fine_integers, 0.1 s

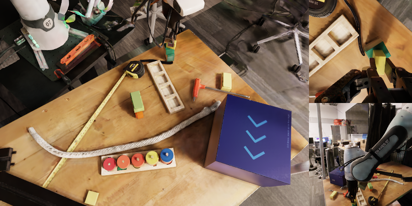R 481 222 91, 0 0 -100, -39 92 0, 15. Camera 765 -190 602, -30 34 -89, 75 66 0
48116,22224,9075,6219,-30748,12,1500

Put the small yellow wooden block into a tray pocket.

48081,22219,10134,6209,-30744,4,4
